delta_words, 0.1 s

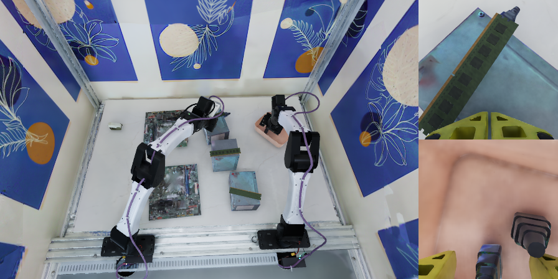R 317 971 678, 1 94 35, 85 18 -49, 51. L 17 886 654, 33 76 56, 85 1 -52, 0. Camera 1002, 1 85 53, 100 -1 0

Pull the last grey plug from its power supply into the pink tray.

R up 45 near 2 tipaway 1 close 1 L right 1 up 2 near 1 tipaway 0
